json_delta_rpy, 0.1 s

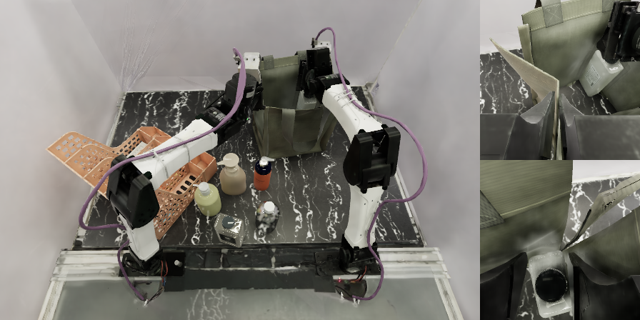R 581 -228 196, 84 -13 -53, -15 -99 1, 46. L 451 -35 289, 92 -33 -22, -30 -94 16, 3. Camera -125 10 846, 51 2 -86, 0 -100 -2

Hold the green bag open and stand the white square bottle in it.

{"right": {"grip": 0.51}, "left": {"grip": 0.00}}
